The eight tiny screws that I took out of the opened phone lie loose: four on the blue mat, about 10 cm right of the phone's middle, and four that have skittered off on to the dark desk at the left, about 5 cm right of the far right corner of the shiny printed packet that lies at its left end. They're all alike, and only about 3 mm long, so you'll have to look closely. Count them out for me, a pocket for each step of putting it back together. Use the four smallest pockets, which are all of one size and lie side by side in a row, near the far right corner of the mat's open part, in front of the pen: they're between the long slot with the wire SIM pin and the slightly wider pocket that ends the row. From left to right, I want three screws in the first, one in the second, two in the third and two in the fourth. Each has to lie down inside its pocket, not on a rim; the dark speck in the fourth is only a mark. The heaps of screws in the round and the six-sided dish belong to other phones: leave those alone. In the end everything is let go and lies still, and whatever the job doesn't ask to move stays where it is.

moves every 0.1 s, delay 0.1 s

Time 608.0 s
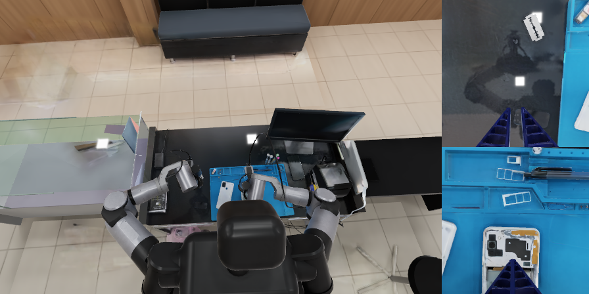C564 R537795336497592539600499510001e597719290 L458781330499598517600500506014e405701286

R549507527516503501500
R541512523513503501500
R528517518509502501500e510506479
R517520511504501500500e501510486
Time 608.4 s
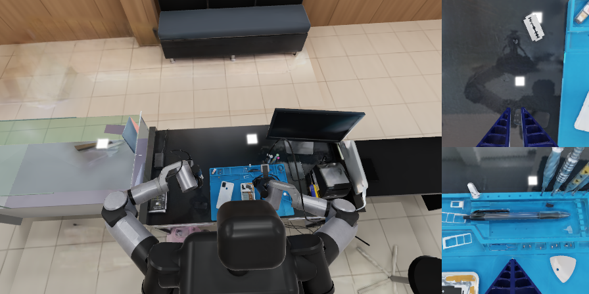C564 R554798347496580559600500506001e610717280 L458781330499598517600500506014e405701286

R506516507
R502512505
R501506503
R501502500
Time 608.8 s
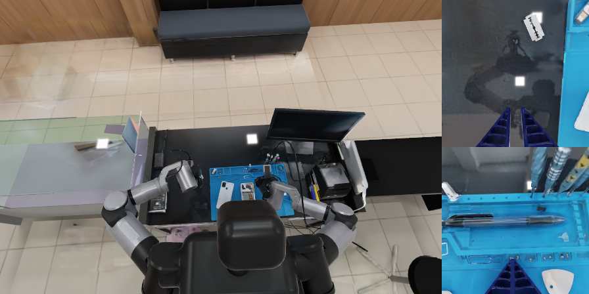C564 R557804350497579561600500505001e610720277 L458781330499598517600500506014e405701286

hold
hold
R500500500500500500514
R500500500500500500507
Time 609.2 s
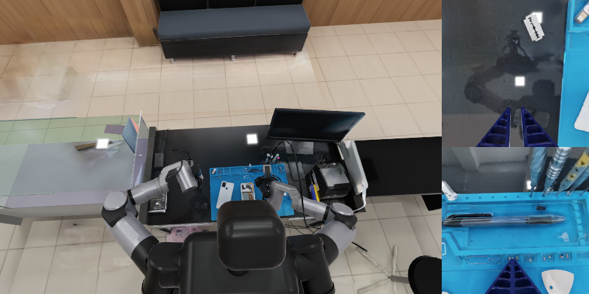C564 R557804350497579561600500505003e610721277 L458781330499598517600500506014e405701286

hold
hold
hold
hold
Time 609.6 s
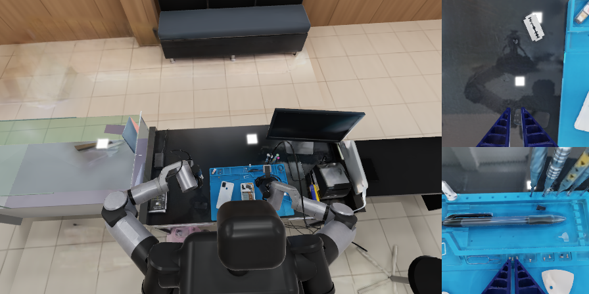C564 R557804350497579561600500505006e610720277 L458781330499598517600500506014e405701286

hold
R500493500500500500507
R500486500500500500507
R502476501
R502470499
R510476489
